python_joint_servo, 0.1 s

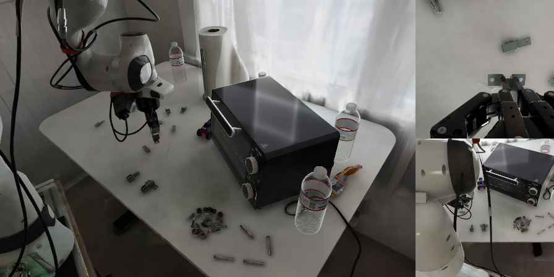R joints -5 17 32 -144 -23 157 58, 386 238 65, -3 1 -100, 17 99 0, 11. Camera 190 -541 647, 35 70 -62, 86 -51 -9
arm.servo_j([-0.080, 0.289, 0.558, -2.513, -0.393, 2.732, 1.009])
arm.gripper.move(0.011)

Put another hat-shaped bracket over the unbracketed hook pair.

arm.servo_j([-0.179, 0.163, 0.633, -2.700, -0.381, 2.834, 0.798])
arm.gripper.move(0.000)
